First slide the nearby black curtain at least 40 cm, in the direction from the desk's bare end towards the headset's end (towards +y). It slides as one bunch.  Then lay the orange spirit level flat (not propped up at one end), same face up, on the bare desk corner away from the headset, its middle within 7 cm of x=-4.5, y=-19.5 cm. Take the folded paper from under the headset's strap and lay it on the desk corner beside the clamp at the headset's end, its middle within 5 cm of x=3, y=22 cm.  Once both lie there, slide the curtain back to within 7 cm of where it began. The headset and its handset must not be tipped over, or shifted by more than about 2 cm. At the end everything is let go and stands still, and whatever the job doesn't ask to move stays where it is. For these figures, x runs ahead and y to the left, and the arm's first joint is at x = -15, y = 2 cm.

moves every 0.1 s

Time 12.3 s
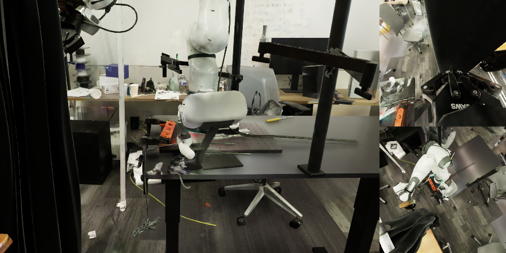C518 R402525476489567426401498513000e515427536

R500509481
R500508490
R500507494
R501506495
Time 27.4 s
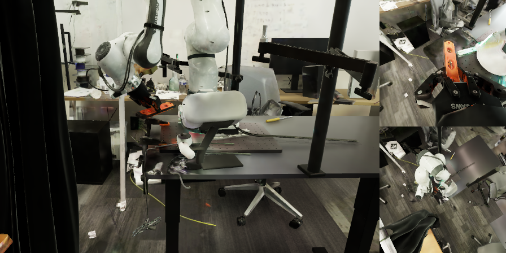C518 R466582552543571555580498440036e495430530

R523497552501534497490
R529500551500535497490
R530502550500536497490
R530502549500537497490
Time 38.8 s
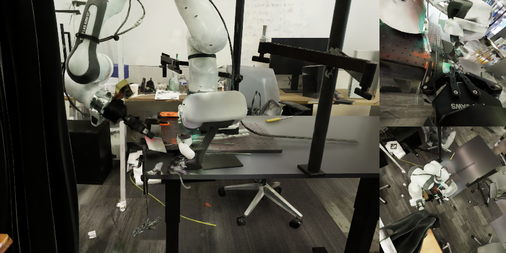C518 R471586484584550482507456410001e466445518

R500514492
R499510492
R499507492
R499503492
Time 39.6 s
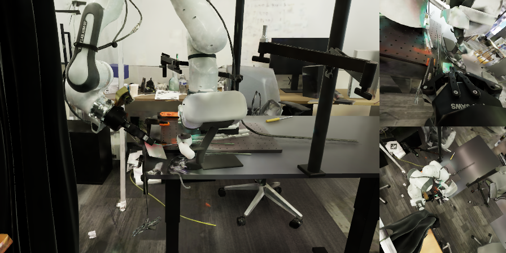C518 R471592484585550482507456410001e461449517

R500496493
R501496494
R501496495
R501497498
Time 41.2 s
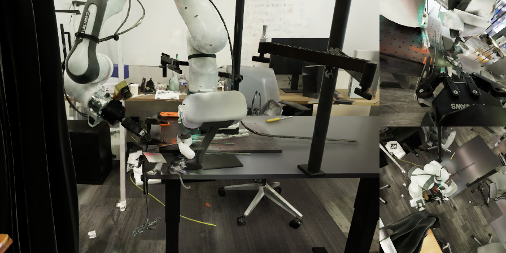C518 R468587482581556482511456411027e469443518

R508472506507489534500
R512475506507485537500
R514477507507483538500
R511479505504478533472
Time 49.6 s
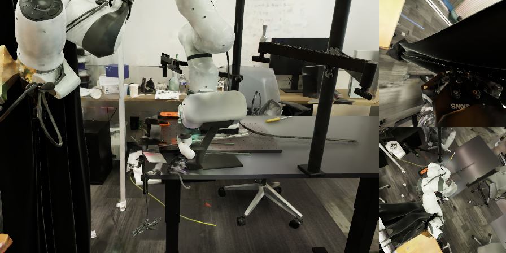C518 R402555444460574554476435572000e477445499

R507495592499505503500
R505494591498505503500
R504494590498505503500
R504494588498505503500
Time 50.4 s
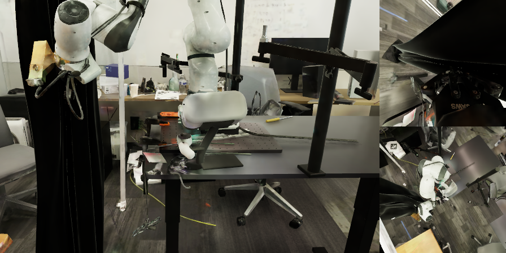C518 R403555495465573559488434574000e493432518

R504494585499503503500
R504494584500502503500
R504494583500502502500
R504494582500502502500
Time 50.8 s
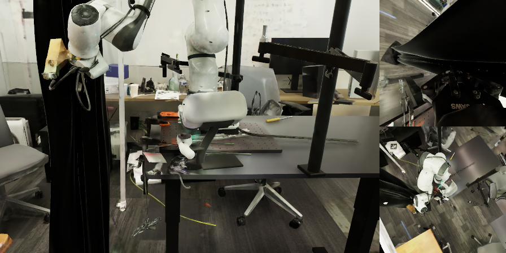C518 R403555517466571561493433574000e500429525

R503494582499502502500
R502495582499502502500
R502495582499502502500
R502495582500502501500
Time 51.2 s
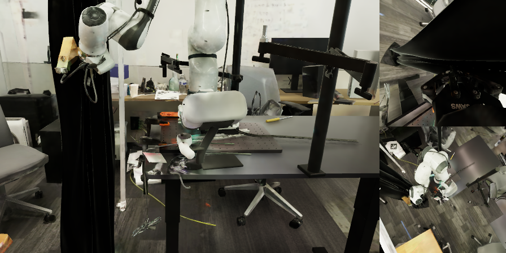C518 R404555545468570564498433574000e505428531

R502495581500503501500
R502495580500503501500
R501496580499503502500
R500497580499502502500
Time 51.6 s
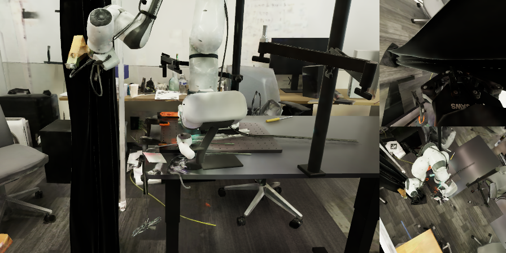C518 R404554569470570565503432573000e507428535

R500497572500502501500
R499497565500502501500
R495498547
R491498534
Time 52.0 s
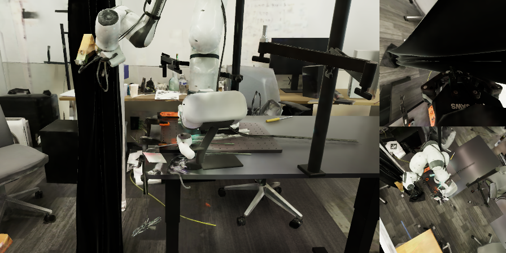C518 R407554587472569567507432573000e507428538

R489499520
R489499512
R489499508
R489499507
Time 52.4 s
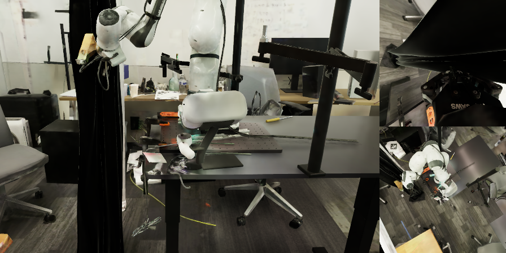C518 R407554589472569567507432573000e507428539

R489499507
R489499507
R490499507
R493500506
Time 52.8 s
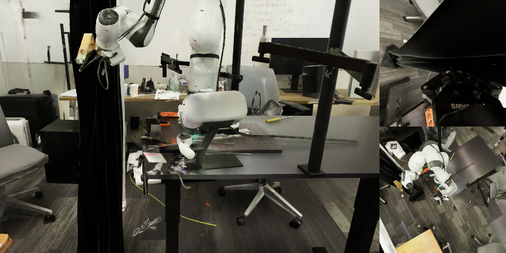C518 R405553590471569566506432573000e505428539

R495500503
hold
hold
R502500498
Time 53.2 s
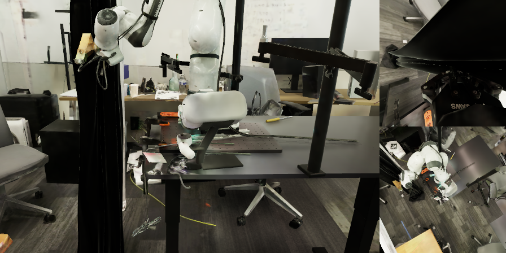C518 R404554591471569566505432573000e504428539

R503500498
R503500498
R503500498
R503500498
R503500498
R503500498
R503500498
R502500498
R502499499
R501498499
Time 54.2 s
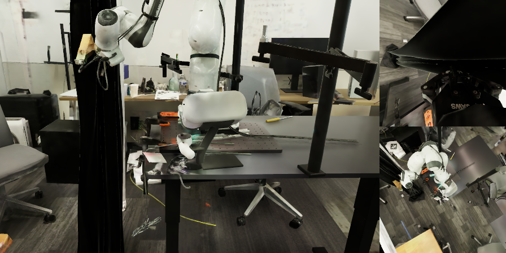C518 R404554591471569566505432573000e504428539

R500498499
R500498499
hold
R502497492
R504496484
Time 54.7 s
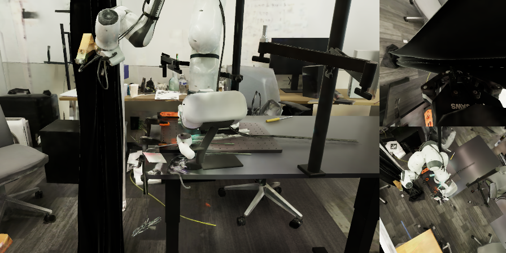C518 R404554590471569566505432574000e505428539

R510490464500501500540
R516484446501501500540
R522478441502501500540
R527474443502500499540
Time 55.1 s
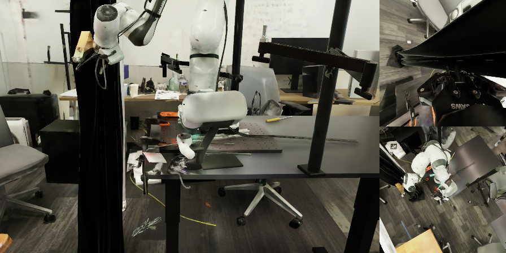C518 R407551579471570565506433574020e511428537

R526477459502500499540
R522481473501500499540
R515488487501501499540
R510493494501501499533
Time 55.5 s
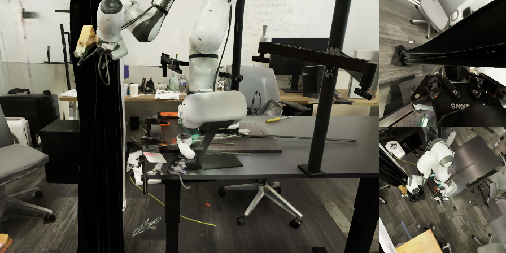C518 R412545568470570565506433574061e524428536

R506497497502501498524
R503499498502501498514
R502499497501501498506
R501499497
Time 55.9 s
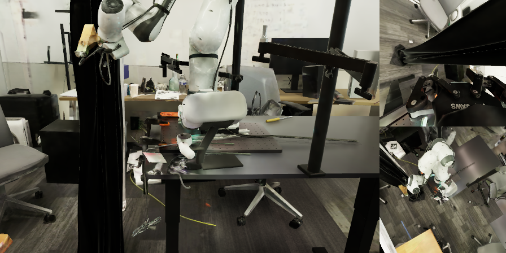C518 R414545568470570565506433574080e525428536

R500499497
R499499499
R498498500
R498498501
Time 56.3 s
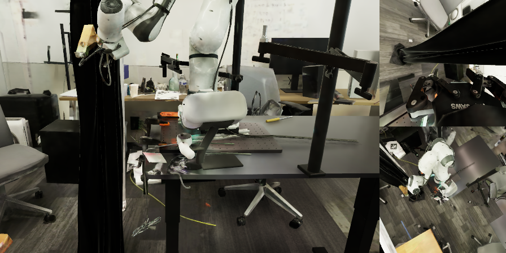C518 R414545567471569566506432574080e525428536

R498499501
R498499501
hold
hold
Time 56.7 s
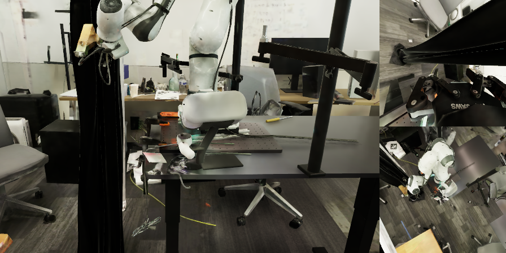C518 R414545567471569566506432573080e525428536

hold
hold
hold
hold
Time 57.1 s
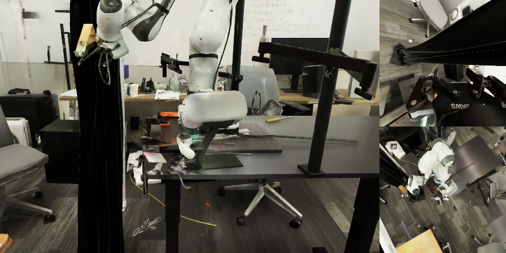C518 R414545567471569566506432573080e525428536

hold
hold
hold
hold
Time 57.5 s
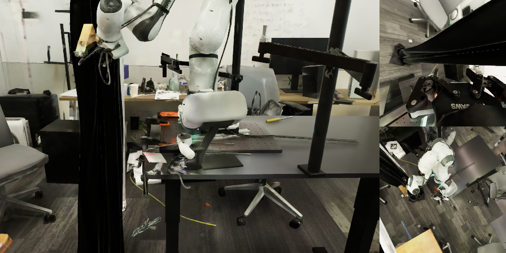C518 R414545567471569566506432573080e525428536

hold
hold
hold
hold
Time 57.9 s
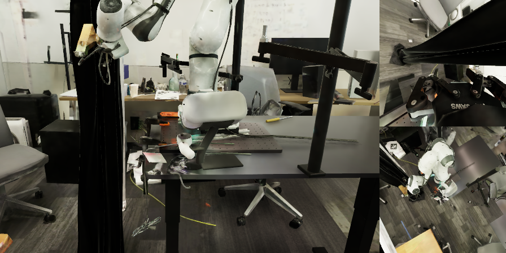C518 R414545567471569566506432573080e525428536

done
